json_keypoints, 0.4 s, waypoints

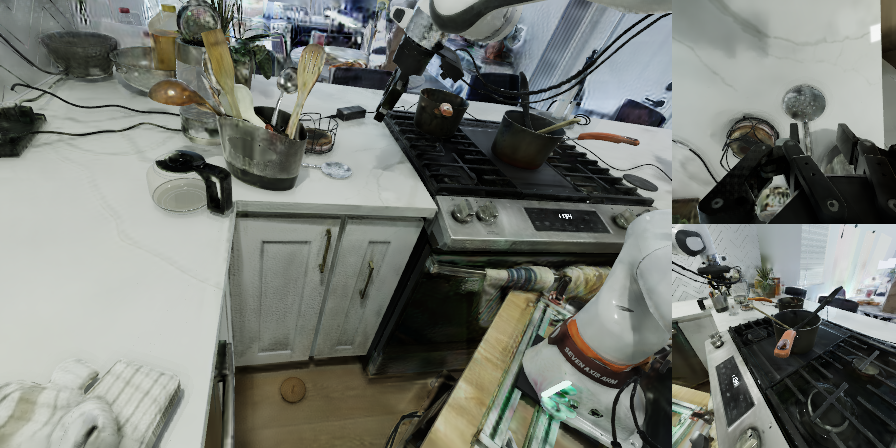R 605 -55 184, 26 9 -96, -50 86 -6, 38. Camera 214 620 451, 43 -65 -63, -74 -65 16
{"arm": {"points": [573.5, -64.9, 298.8, 619.7, -79.5, 185.3, 590.6, -29.6, 181.8]}}

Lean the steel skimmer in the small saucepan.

{"arm": {"points": [657.0, -3.0, 232.9, 710.0, -9.7, 121.6, 673.2, 34.4, 116.4]}}
